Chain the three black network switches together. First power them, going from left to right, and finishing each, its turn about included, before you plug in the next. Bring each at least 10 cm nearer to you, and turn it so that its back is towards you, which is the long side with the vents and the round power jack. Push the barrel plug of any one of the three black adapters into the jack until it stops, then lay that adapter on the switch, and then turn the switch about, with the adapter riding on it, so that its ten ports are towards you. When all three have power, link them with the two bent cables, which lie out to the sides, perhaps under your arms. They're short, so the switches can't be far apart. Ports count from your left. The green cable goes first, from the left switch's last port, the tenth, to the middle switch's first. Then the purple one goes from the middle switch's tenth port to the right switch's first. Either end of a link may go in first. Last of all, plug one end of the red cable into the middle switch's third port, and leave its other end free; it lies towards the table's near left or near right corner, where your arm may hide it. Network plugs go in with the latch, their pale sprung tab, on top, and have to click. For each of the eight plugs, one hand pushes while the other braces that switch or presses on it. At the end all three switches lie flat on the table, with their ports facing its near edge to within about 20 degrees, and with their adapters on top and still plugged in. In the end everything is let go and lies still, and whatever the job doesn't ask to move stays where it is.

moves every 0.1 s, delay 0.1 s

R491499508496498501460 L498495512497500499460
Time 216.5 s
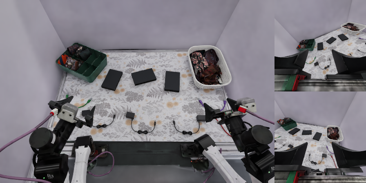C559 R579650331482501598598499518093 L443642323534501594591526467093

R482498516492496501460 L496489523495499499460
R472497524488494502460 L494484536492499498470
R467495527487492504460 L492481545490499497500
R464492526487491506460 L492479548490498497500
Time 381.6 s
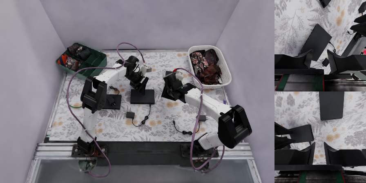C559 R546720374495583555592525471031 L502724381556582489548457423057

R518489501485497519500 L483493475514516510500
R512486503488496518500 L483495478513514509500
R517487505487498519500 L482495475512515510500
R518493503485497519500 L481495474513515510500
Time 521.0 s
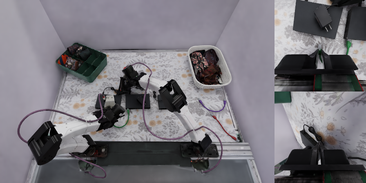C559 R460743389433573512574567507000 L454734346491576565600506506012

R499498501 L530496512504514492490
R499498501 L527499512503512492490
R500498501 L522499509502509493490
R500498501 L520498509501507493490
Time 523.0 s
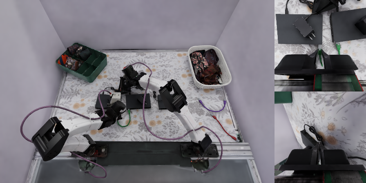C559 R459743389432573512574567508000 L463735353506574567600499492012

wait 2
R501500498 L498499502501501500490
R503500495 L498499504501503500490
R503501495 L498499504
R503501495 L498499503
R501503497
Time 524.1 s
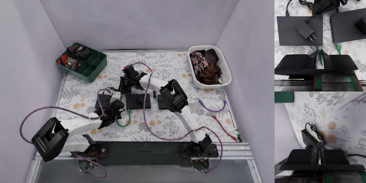C559 R460741389432572513573568509000 L462734354507574567599500489012

R501505497
R501505497
R501504497
R501504497
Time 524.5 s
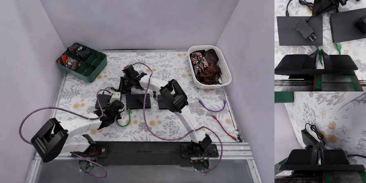C559 R460742389432572513573568509000 L462734354508574567599499489012

R501504498
R501503498
R501503498
R501503498
R501503498
R501503498
R501503498
R501503498
R501503498
R501503499
R501502499
R501502499
R501502499
R501502499
R501502499
R502502498 L502496508503499499490
R502502498 L505492515506498497490
R501503493497499499500 L506488521509497496490
R500503488496498500500 L508484526511496494490
R498503482494496500500 L508480530513495493490
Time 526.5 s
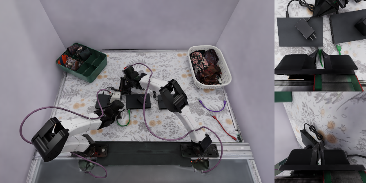C559 R460743389432572513573567508000 L463735355508573568599499489012

R497504476492495500500 L509477532515495493490
R497504473491494499500 L508477531514495493490
R496504470490493500500 L507477530514495494490
R496504469490493500500 L507477528514495494490
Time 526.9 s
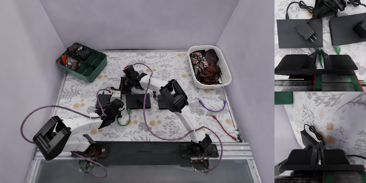C559 R460742390432572515573567508000 L463735357509572569599497490012

R496504468490492500500 L506477527513495494490
R496504467490492500500 L506477527513494494490
R496504467490492500500 L506477526513494494490
R496504467490492500500 L506477526513494494490
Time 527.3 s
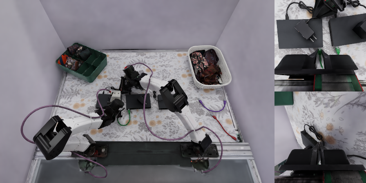C559 R460742390432572516573567508000 L463735357509571570599497490012

R495504467490492500500 L505477526513495494490
R497502478493494500500 L504482520509496496490
R498501486495496500500 L503486514507497497490
R499499492497498500500 L502489510504498498490
R499499493498498500500 L502489510504498499490
R499499492497498500500 L500492506502499500490
R499500491497498500500 L499494502500499501490
R499500491497498500500 L498496500499500501490
R500500491497498500500 L497497498498500502490
R500500491497498500500 L496499495497501502490
R500500495497498500500 L497499496497501502490
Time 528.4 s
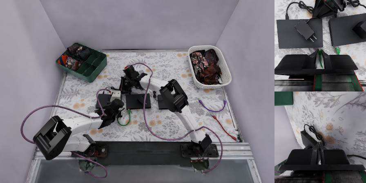C559 R461743390432572515574567508000 L463735357509572569599497489012

R499499498497498500500 L497499497497500502490
R499498501 L497499498498500502490
R498498502 L497499498498500502490
R498498502 L497499498498500502490
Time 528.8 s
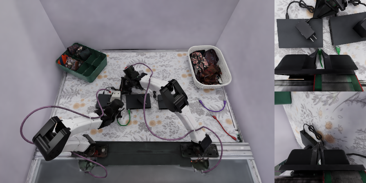C559 R461743389434573514575566506000 L463735356510572569599497489012

R497499503500498502500 L497499499498500502490
R497499503500498502500 L498499499
R496499503500498502500 L498499499
R496499504501498502500
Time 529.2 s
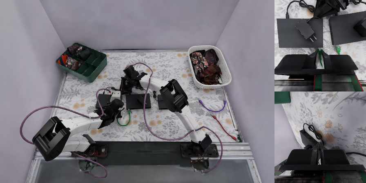C559 R462743389434574513575566506000 L463735356509573567599498489012

R496499505501498503500
R496500506502498503500
R497502506502499502500
R498502506
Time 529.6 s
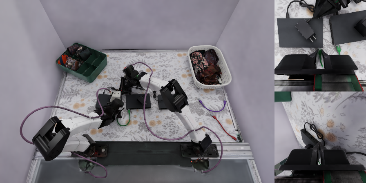C559 R461742388433573511574567507000 L463735355509574567599499489012

R499502506
R500502506
R500501506
R500501505
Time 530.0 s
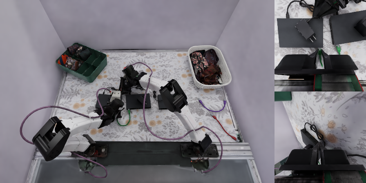C559 R460742388432573510573567508000 L463735355509574567599499489012

R501500505
R501499505
R501499505
R500499504
R500499503
R500499503
R500499503
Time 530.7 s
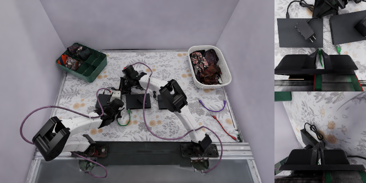C559 R460742388432572511573568508000 L463735355508574567599499489012

R501499502
R501499502
hold
hold
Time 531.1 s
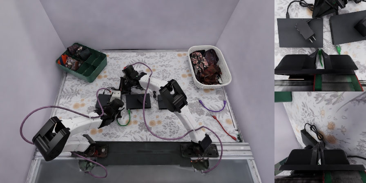C559 R460743389432573512573567508000 L463735355508574567599499489012

hold
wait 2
R504496500499500500530 L500499500500500500520
R509493501499500500530 L500499500500500500520
R516486503499499500526 L500499500500500500518
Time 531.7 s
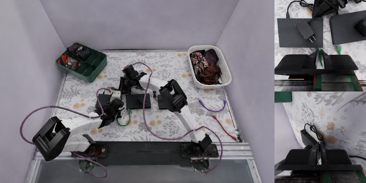C559 R459741389430570511571569510027 L462734356508573568599499490029

R527485505498501497500 L501502498
R531475505498501497500 L499498487
R531464504497501497500 L498492479497501501500
R525452500 L497482474497501501500
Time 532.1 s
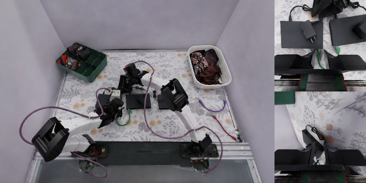C559 R464739392432572512573568508029 L462732356508572569599498490030

R518444496 L497476473497501501500
R523442493502499499500 L496478479495500503500
R532443491506499498500 L494484483494499505500
R543447490508500496500 L494488486492499506500
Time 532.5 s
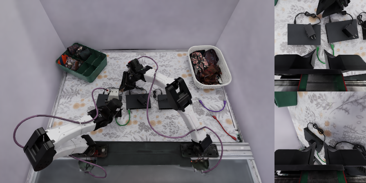C559 R469730392433574512575566509029 L464720353511569572599495489030

R536461492506501496500 L494498487493500506500
R540476493506501495500 L502500494490502503500
R543490492505501494500 L510502502486504501500
R552499488505501492500 L519499509483505498500
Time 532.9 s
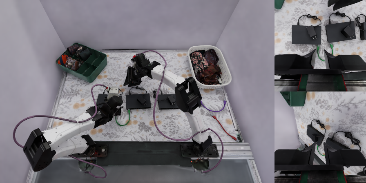C559 R480721390436575517577563513029 L464716353510571570599496490030

R541492494506501495500 L517502507485505498500
R540484497509501497500 L520508505483508497500
R540482498510500497500 L524512506482509496500
R547486494510500496500 L530512513479510495500
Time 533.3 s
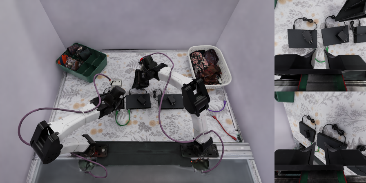C559 R493723388441578520581557514029 L470713360514577562599491489030

R538487497509500497500 L526512508482509496500
R539488497510501497500 L527511506482510495500
R540489497510500496500 L527511505482510495500
R546492493510500495500 L531510511480510494500
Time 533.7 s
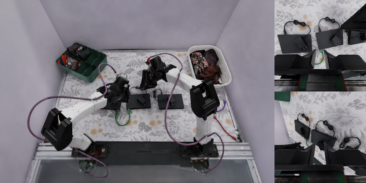C559 R505722387445579525583552517029 L478713368521583552598484486030

R538490497508500496500 L525512506482508495500
R539489497509500496500 L525513503481509495500
R540491496509500496500 L525512502480509494500
R547495491509500494500 L530510509479509493500
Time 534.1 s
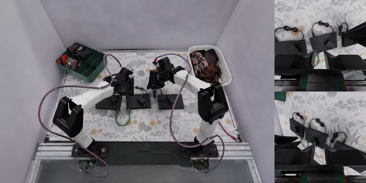C559 R517720387448580531586547521029 L486714376527587542596477484030

R539494493508500496500 L524512504481508494500
R539492495509500496500 L523513501480509494500
R539493495509500495500 L524512499479509494500
R546496492509500494500 L530510506478509492500
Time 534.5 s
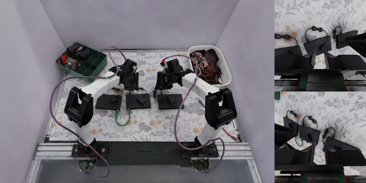C559 R529720385453580537588542523029 L494714384535589531594470483030

R538495494507500495500 L524511501481508494500
R538495493508499495500 L522517497479509494500
R539496493508499495500 L522518495477509494500
R546500489507499494500 L528518503477509492500
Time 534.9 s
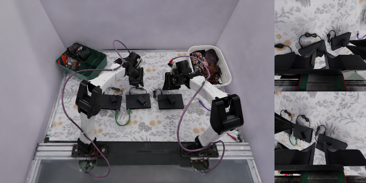C559 R541719385457580543590535525029 L502715391541589520591462482030

R538498491506500495500 L522519498479508493500
R536496492507499495500 L514524488480507495500
R536498489506498495500 L508525481482506497500
R544500487507498494500 L509523484484506496500
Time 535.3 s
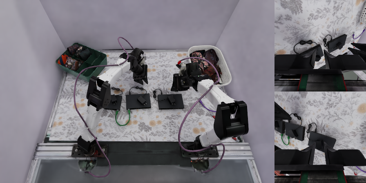C559 R553718384463579548593528525029 L507720396546588509588456483030

R536499489505499496500 L508520486487505496500
R533498489506498496500 L506524485488505497500
R531499488505496496500 L503525483489504498500
R538501485506496496500 L502528484491503498500
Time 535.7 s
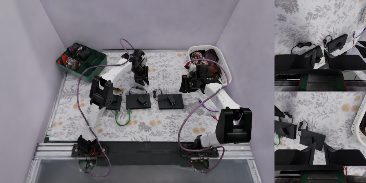C559 R567718383469578554595520525029 L509723397547588505587454483030

R531500488505497497500 L502527484491503498500
R530501487505497497500 L502524484491503498500
R529501487505496497500 L503515486492503498500
R535502486506496496500 L503513486492503498500
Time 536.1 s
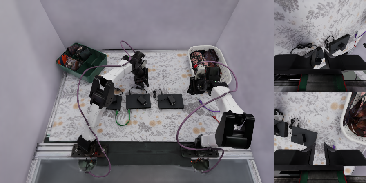C559 R579718382473577558596514526029 L509727397547588505587454483030

R529501488505497497500 L502513485491503498500
R526506489506496497500 L502513485491503498500
R524512490506495497500 L501513486492503498500
R527516490507496497500 L500510487493502499500
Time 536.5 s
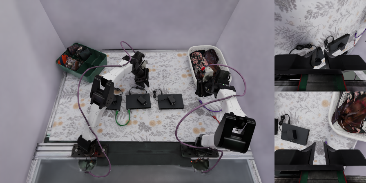C559 R591719379478575562596507526029 L510729395549587501586452483030

R524512493507497497500 L499506490495501500500
R511513497506496499500 L499501495
R501515500505495501500 L499499498
R497518499503496502500
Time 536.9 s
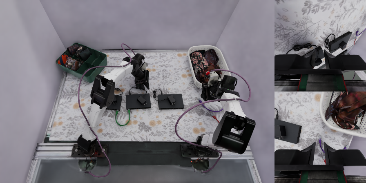C559 R598723378482573565597501526029 L509730393549587497586451484030

R496520498501497503500
R496519498501498503500
R495516498501498504500
R495515498501498504500
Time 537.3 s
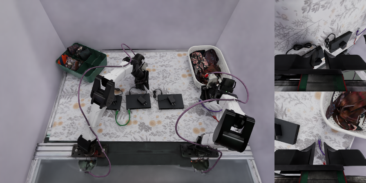C559 R599727378481573566596500527029 L509730393549587497586451484030

R495514498500498504500
R494515498500498504500
R494514496499499504500
R493512496499499504500
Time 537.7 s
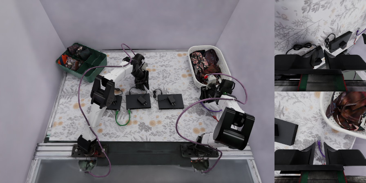C559 R599730378481573566596500527029 L509730393549587497586451484030

R493508496499499504500
R494507496499499504500
R493507495499499504500
R493507494499499504500
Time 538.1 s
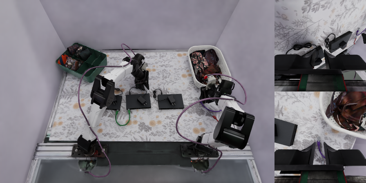C559 R599731379481572567596500527029 L509730393549587497586451484030

R493507495499499504500
R495504497499499503500
R498500500
hold
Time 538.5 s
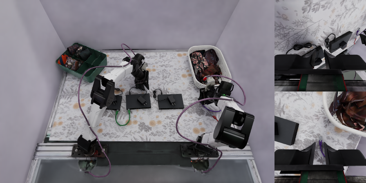C559 R597733377478572565596503529029 L509730393549587497586451484030

hold
hold
hold
R502507500 L500505500500500500470
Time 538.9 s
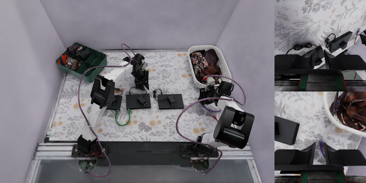C559 R597732377478572566596503529029 L509730393549587497586451484030

R503513499 L500510500500500500470
R504517499500499499500 L500513500501500500480
R503518498 L500515499
R502514500 L501513500
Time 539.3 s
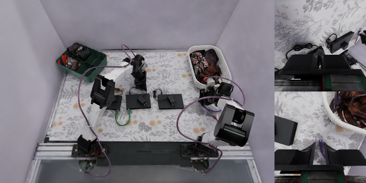C559 R598737377478573564596505528029 L508734392548588496586452485000

R501510502502498498500 L502510501
R501508502502498498500 L503505502
R501505501 L504504501
R500503501 L504503499
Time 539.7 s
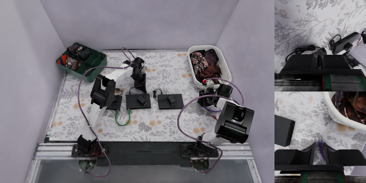C559 R598739377478573565596504528029 L508737391547588496587452485000

L504503498
L505500499
R500502499 L506494501503500498500
R500502499 L506494501503500498500
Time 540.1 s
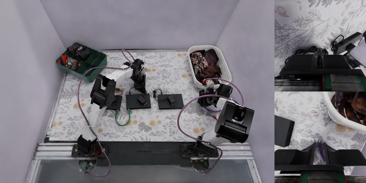C559 R598739377478572565596503529029 L508739391547588495587452486000

R499502499 L506494501503500498500
L506494501503500498500
L506494501503501498500
L504495502
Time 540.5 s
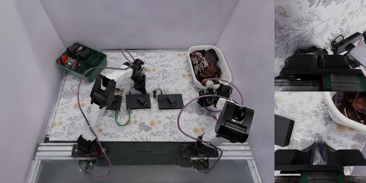C559 R598740377478572565596503529029 L508739391548588496587452486000

L503495502
L502495500
L502495500
L502495500
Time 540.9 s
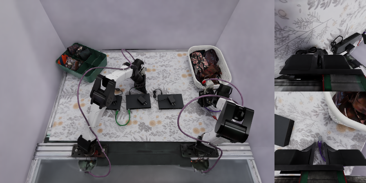C559 R598740377478572565595503530029 L508739391549587497586452485000

L502495499
L501496499
L501496499
L501497499
